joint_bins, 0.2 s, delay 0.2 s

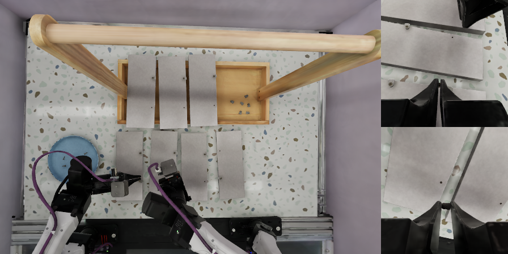R joints 63 99 69 -44 17 43, 176 -9 67, 37 10 -93, 30 -95 2, 13. L joints -10 80 30 -11 65 51, 212 121 73, 4 -93 -36, -99 -9 12, 4. Camera 378 -20 900, 1 -6 -100, -2 -100 5

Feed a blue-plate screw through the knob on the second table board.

127 130 127 131 128 128 21 126 133 122 145 131 124 0
